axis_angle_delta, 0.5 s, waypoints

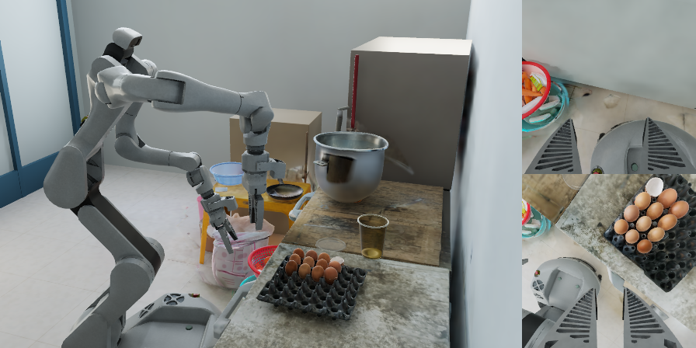R 473 -243 193, 0 0 -100, 41 -91 0, 46. L 332 204 -129, 41 -4 -91, -1 -100 4, 119. Base. Camera 613 -1730 904, -8 94 -34, 100 8 0

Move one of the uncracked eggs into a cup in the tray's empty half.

right gripper: 4.6
left position: 0.0 0.0 0.0; rotation: 0.35 -0.90 0.24 0.1
base: 2.5 -0.5 0.1
